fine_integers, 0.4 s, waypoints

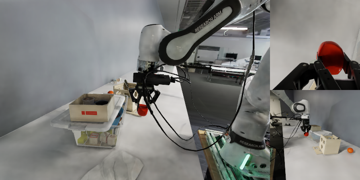R 451 61 119, 2 -2 -100, 95 31 1, 38. Camera 356 619 379, 23 -93 -30, -96 -26 8
45105,6121,11950,18230,25234,-115,3842

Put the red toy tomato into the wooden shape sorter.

51590,-4376,22105,16033,26998,39,18
